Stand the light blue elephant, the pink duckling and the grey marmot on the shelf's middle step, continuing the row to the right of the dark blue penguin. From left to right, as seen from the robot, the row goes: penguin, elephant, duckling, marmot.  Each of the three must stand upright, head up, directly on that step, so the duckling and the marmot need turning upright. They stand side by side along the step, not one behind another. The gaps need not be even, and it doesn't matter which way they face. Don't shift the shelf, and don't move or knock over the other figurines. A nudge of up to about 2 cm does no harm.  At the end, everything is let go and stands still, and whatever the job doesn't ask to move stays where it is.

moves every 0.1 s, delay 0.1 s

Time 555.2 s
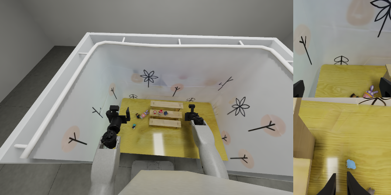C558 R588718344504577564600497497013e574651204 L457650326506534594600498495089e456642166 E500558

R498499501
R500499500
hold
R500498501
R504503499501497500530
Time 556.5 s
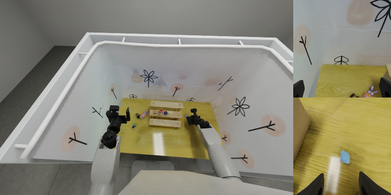C558 R595730341487576564598500521042e590649205 L457650326506534594600498495089e456642166 E500558

R508506499499497499500
R507506500499498499500
R505505503
R502505505501498500500
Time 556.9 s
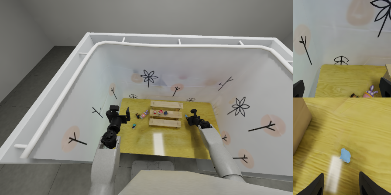C558 R596733341484576563597500524042e592649207 L457650326506534594600498495089e456642166 E500558

R501506504
R503504503
R504501501
R502499501
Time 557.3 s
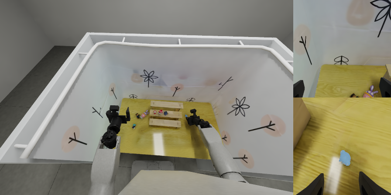C558 R596735342483575564597501525042e593648209 L457650326506534594600498495089e456642166 E500558

R502499500
R502498500
R502499500
hold
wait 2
